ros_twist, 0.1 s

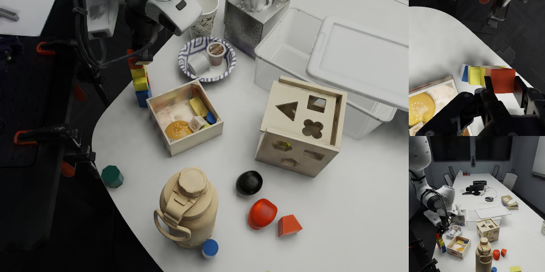R 324 78 151, -29 13 -95, -9 98 16, 31. Camera 432 -387 663, 4 45 -89, 100 -7 1

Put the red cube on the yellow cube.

twist: {linear: {x: 0.000, y: 0.000, z: 0.000}, angular: {x: 0.00, y: 0.00, z: 0.00}}
gripper: {position: 0.000}
